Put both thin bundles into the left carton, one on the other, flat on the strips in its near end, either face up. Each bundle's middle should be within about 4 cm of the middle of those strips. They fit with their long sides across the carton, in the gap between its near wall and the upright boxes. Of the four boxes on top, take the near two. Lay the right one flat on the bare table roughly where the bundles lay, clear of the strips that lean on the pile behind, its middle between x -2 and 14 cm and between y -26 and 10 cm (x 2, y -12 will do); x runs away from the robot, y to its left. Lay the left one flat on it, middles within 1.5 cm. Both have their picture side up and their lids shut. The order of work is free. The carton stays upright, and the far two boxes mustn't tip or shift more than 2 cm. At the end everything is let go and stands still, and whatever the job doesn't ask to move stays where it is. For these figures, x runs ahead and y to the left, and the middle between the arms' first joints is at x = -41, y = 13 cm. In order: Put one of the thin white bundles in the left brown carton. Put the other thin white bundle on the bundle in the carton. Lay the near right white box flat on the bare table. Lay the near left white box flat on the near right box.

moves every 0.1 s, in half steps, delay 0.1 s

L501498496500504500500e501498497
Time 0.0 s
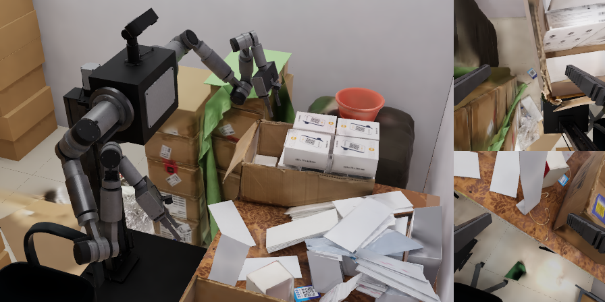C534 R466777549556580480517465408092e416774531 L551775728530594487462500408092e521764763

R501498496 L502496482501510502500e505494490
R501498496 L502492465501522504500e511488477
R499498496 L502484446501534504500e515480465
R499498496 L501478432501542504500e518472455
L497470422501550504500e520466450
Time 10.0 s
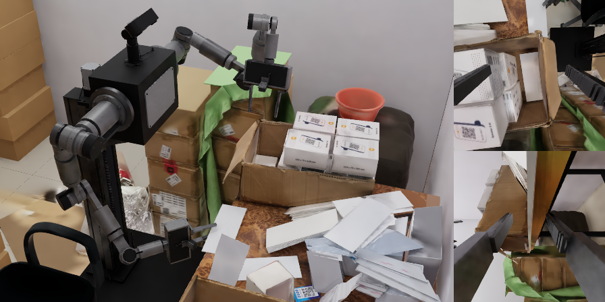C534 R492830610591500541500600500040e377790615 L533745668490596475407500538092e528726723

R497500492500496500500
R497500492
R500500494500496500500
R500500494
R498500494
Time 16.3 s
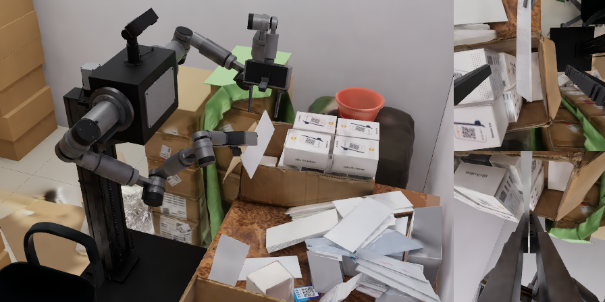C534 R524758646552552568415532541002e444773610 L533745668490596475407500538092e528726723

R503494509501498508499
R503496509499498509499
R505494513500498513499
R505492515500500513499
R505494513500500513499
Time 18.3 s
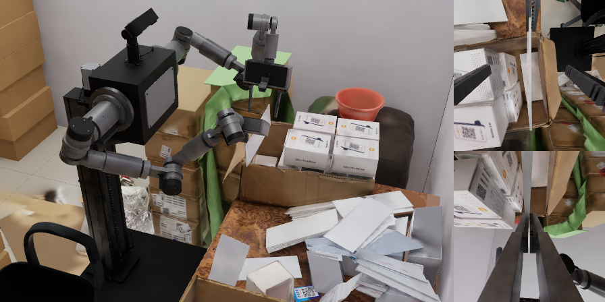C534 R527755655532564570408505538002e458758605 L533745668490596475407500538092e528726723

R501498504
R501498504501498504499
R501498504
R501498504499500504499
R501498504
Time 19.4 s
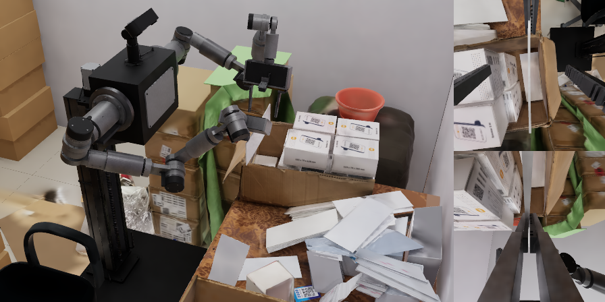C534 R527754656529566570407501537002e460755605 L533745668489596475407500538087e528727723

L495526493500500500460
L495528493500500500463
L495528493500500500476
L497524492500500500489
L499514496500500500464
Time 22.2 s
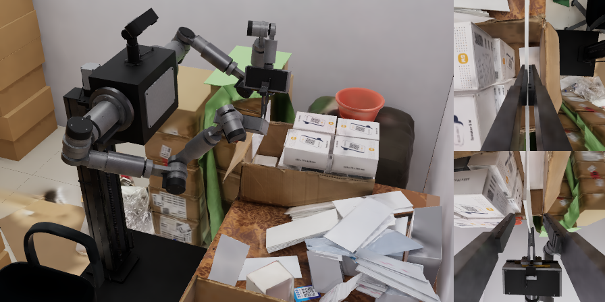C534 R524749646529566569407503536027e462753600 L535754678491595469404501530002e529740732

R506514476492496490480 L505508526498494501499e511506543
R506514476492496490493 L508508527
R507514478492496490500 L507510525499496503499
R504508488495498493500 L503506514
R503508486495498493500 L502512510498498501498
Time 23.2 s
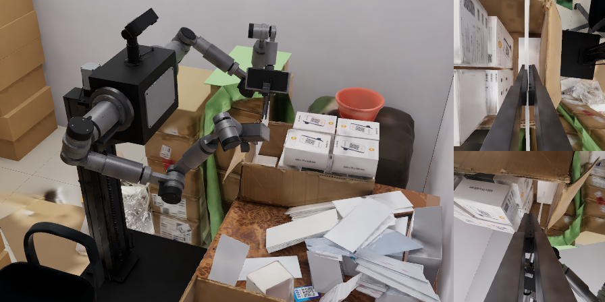C534 R527755635536569563407523528000e461758593 L536761688491594467403499523002e530747746

R502508487496498495500 L499516503
R503508486496498495500 L499516503
R503512480490496491500 L501524504500498500498
R504514477490496491500 L499528504
R504516477490494491500 L499528503
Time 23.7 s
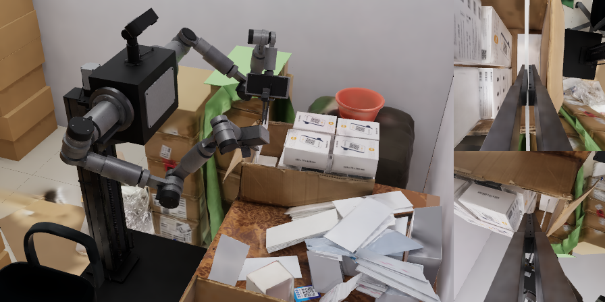C534 R528758631539571559408532523000e460760590 L536767689492594467403499523002e528752748

R503514478490494491500 L498528501499500503498
R503514478490496491500e495508498 L498528501
R502508487494498496500e498504505 L498518501
R500508487494496496500 L498516501
R501512480491494493500 L498524501
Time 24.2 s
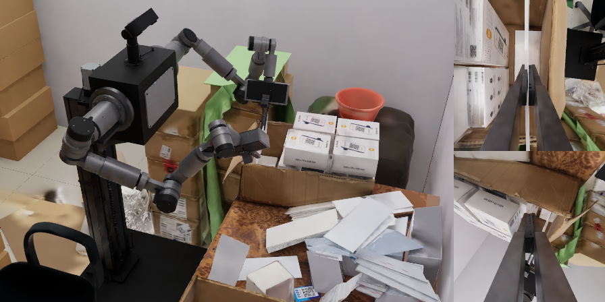C534 R529761625542572555410541516000e458763588 L536774689491594466403498522002e526757751

R503514478489496493500 L496528501501500502498
R501514478489496493500 L496528501
R500514477488494491500 L496528501501500502498
R500514477488494491500 L496528501
R502508487494496496500 L498516501
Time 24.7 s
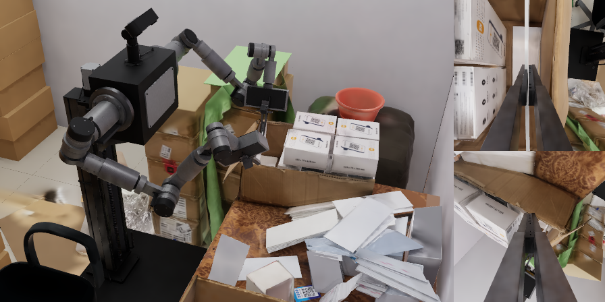C534 R529764620545574550413548507000e457765584 L535781689490594467403497522002e523761753

R500508487494496496500 L498516501501500504498
R499514479489494493500e493510498 L497524499
R499516475488494491500e492510496 L496528501
R500508487494496496500 L496516501
R500508487492496496500 L496516501501500502498
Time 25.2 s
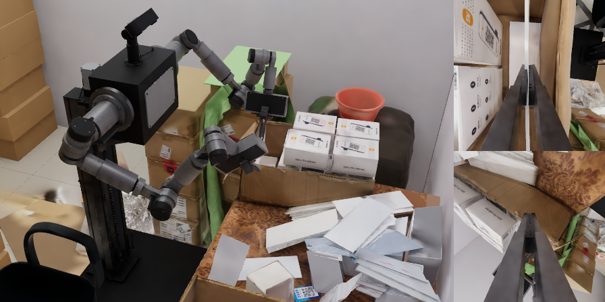C534 R529767615547575546415553498000e455767582 L534787689488594467403495522002e521765754

R499512479489494493500 L496524501
R497516475489494493500 L496528501501500504498
R499510485492496496500 L498516501
R500508487492496496500 L497514499
R498510484490494495500 L496520499501500502498
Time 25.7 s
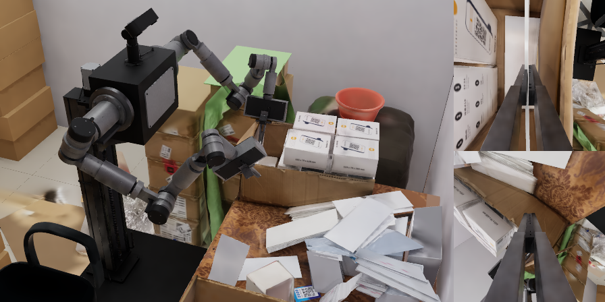C534 R528770610548577542418557490000e454769579 L534792690486594468403493522002e519767756

R498510482490494495500 L496522501
R498510484492496496500 L496518501
R499510485492496496500e494506502 L496516501499500503498
R497508486492496496500e495506504 L498516501
R497508486495496498500 L498514501
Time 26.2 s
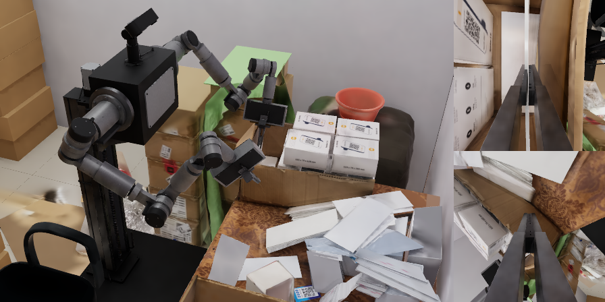C534 R528773606550578537422559481000e453770577 L533796690485593468403492523002e517770757

R498506490495496498500 L498512501501500502498
R498506490495496498500 L498512501
R498506490495496498500 L498512501
R499504492495498498500 L498508501
R500504494 L498506501
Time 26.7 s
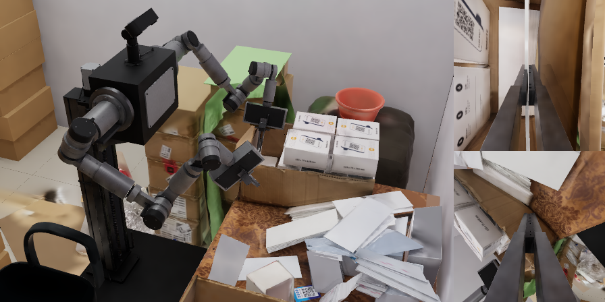C534 R527774603550579536424560475000e452771575 L532799690484593468403491522002e516771758

R498504494497498499500 L500508500
R498504494495498498500 L499508498
R498504494 L500506500
R498504494497498499500 L500506500
R501502496 L500506500
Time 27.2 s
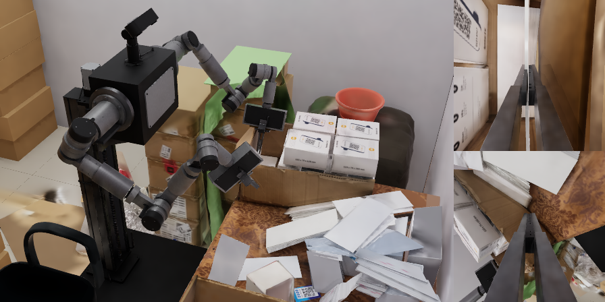C534 R527775602551579534425560472000e451772575 L532801690484593468403491522002e515772759

R501502496497498499500e501500508 L500506500501500502498
R499502496e500502511 L500504500
R499502496497500499500 L500504500
R499502496 L499504498
R499504496498498501500 L497504499
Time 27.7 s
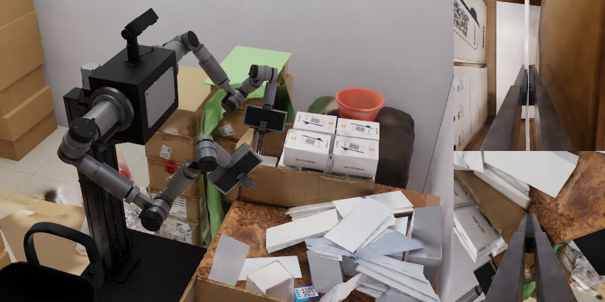C534 R527776601552579533426560470000e450772575 L532802690483593468403490522002e515773759

R501504496497498499500 L498506501
R501502496 L500506500
R499502496497498499500 L500504500
R499502496 L500504500
R499502496498498501500 L500504500
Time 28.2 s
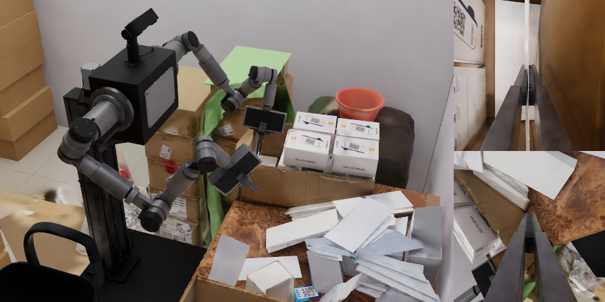C534 R527776600551580532427560467000e450773574 L532804690483593468403490522002e514773759

hold
hold
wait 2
L510498498499500496514
L518498498498500494513
L522498496499500492524
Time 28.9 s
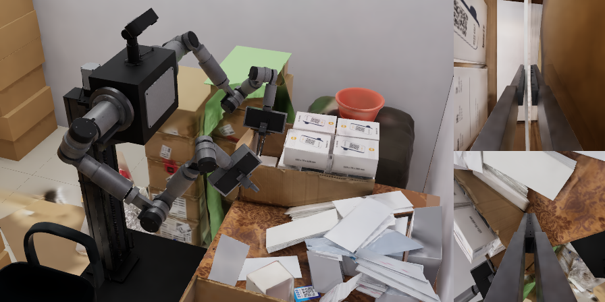C534 R527776599551580532427560467000e450773574 L533804690484593468403491522010e514773759

L524496496498500490517
L525496497497500491525
L525498497499500492517
L514452497501500496508
L504406499
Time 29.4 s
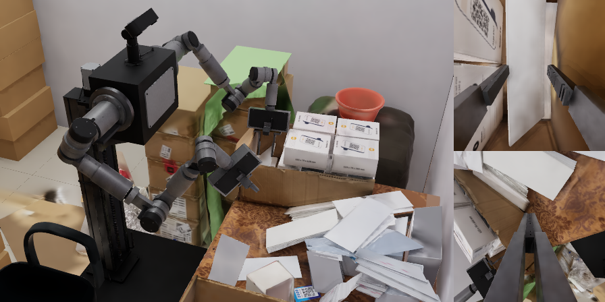C534 R527776599551580532427560467000e450773574 L539802689492594467402499522047e516771759

L504388499
L499390498
L497392497501502497500
L497390497503504497500
L497392497506502498500
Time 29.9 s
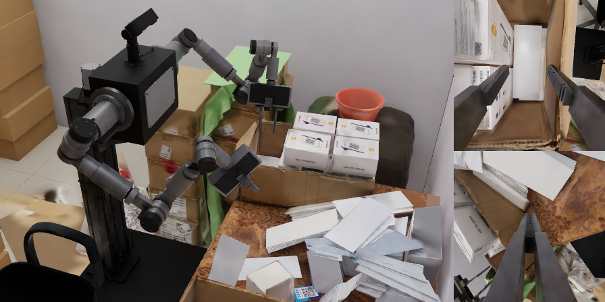C534 R527776599551580532427560467000e450773574 L539774688493594467403500523047e527755750

L494390496506502498500
L494390494506504498500
L494390494508504497500
L495436498
L498484501e504480505
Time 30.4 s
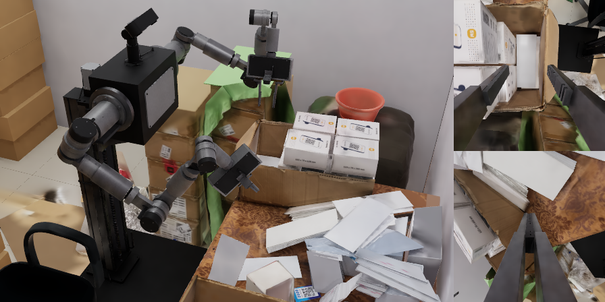C534 R527776599551580532427560467000e450773574 L538746687493596473403500525047e533732740

L500500500e503496509
hold
hold
hold
R504502499e501500502
R511506496495498498500e501500502
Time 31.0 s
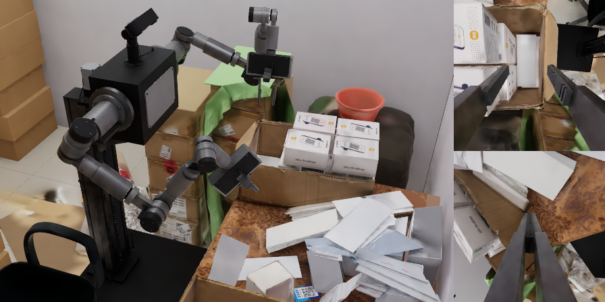C534 R527777599551580532428560466000e450773574 L538745688493596474403500526047e534729740

R523510492490494495500e501500502
R534518488487490494500e501498504
R543524482483488494500e502500506
R549530478478486491500e502498506
R552536473475482490500e502500506
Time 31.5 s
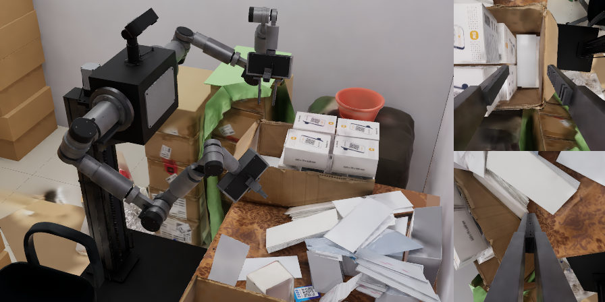C534 R535781596553581526434559453000e450772575 L538745688493596474403500526047e534729740

R554542468471480491500e503498508
R555548465466478493500e505496509
R555554463462474495500e505496509
R551556460460472495500e505496507
R546556458458472496500e503498508
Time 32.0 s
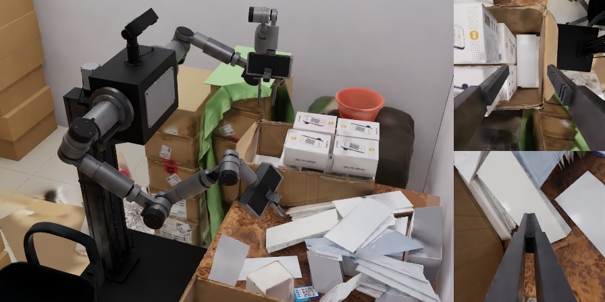C534 R550794586555583512453543423000e451772577 L538745688493596474403500526047e534729740

R540558458456470497500e503498508
R536558459455468499500e503498508
R532556459456468501500e505496509
R528552464457468505500e505496509
R523546468460470506500e505496507
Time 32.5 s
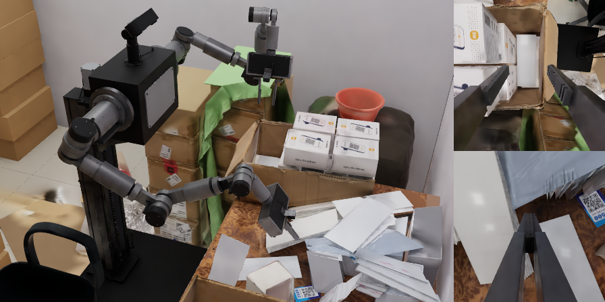C534 R560810575555583493480505402000e452771579 L538745688493596474403500526047e534729740

R518538472465472504500e502498506
R513534476472474504500e499500504
R510528481476480504500e501500504
R509518488482486502500e501498504
R504510494490492502500e501500502
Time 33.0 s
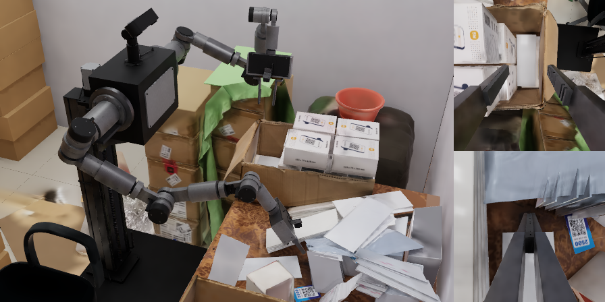C534 R565817569556581483503477403000e453770580 L538745688493596474403500526047e534729740

R500500500500500500500
R500500500500500500500
R496512495493496505500
R499496503
hold
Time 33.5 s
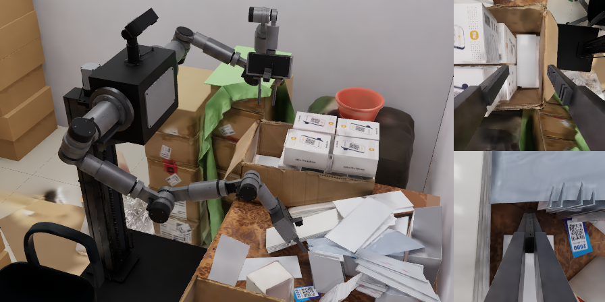C534 R566817570556581482506475403000e453770581 L538745688493596474403500526047e534729740

hold
hold
R498500501
R496500499
R495500498499500498500
R495500498
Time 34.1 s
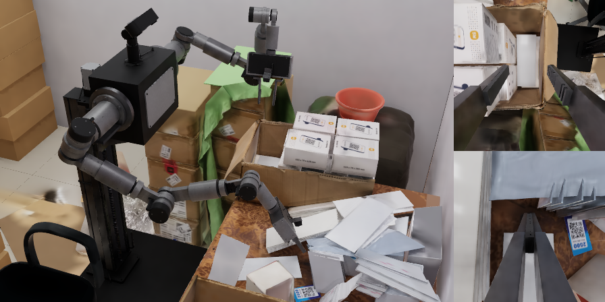C534 R565817570556581482506475403000e453770581 L538745688493596474403500526047e534729740

R496500499
R496500499499498498500
R496500499
R495500498
R496498499497500499500
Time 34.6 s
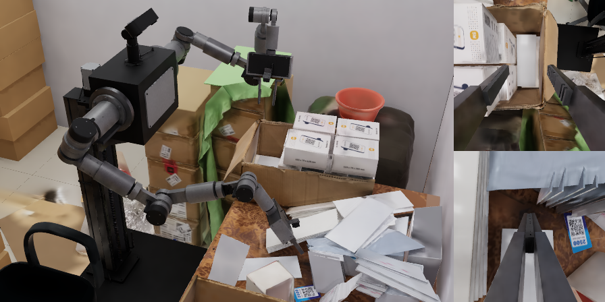C534 R563818569557580482506474404000e451772581 L538745688493596474403500526047e534729740

R496500499
R496500499
hold
R497500499499500498500e493508509
R496500499e489510510
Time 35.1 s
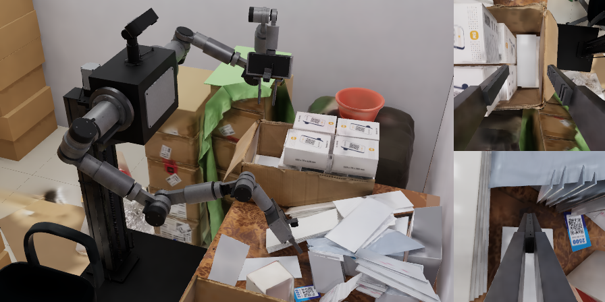C534 R562818569557580481506473404000e450774581 L538745688493596474403500526047e534729740

R495500498499500498500
R496498499
R496500499499498498500
R496498499
R496500499
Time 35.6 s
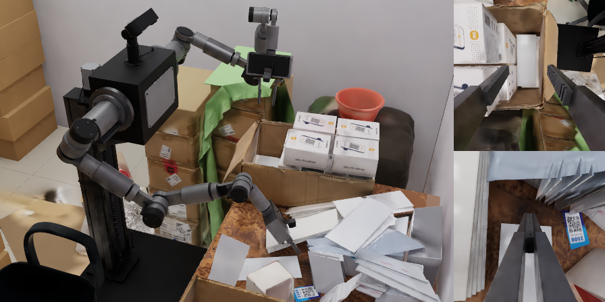C534 R561818569558579481506472404000e448776582 L538745688493596474403500526047e534729740

R496500499499500498500
R496498499
R496500499497500499500
R496498499
hold
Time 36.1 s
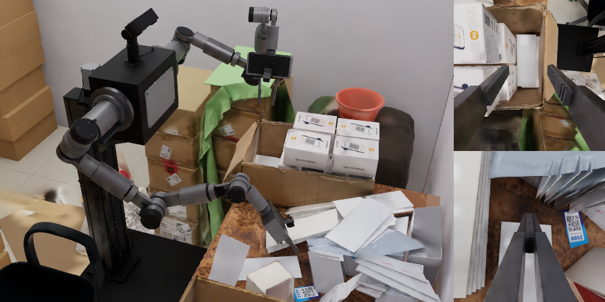C534 R560818569559578480506471404000e446777582 L538745688493596474403500526047e534729740

R497500499499500498500
R497502497
R495502498499498498500
R495500498
R495500498499500498500
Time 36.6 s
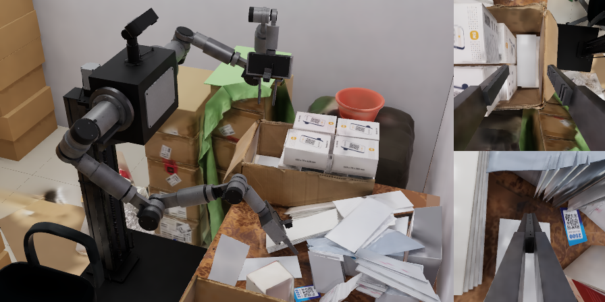C534 R559818568560577480506470405000e445779582 L538745688493596474403500526047e534729740

hold
R497500499499500498500
R495500498497500497500
R495502498
R496502499
